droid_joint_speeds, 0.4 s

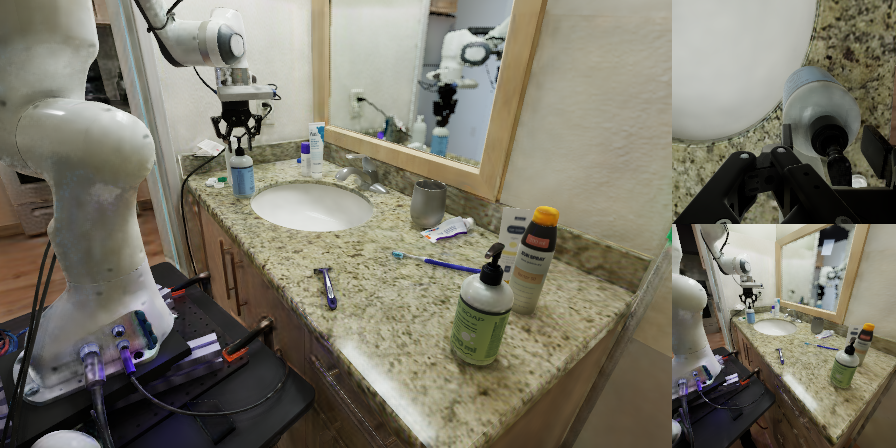R joints 18 6 16 -124 -2 130 -37, 453 311 149, 0 0 -100, -95 32 0, 55. Camera -95 -575 400, 66 61 -44, 68 -73 1

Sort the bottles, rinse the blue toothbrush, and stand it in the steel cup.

[0.00, 0.02, 0.00, -0.01, 0.00, 0.03, 0.00, 0.86]
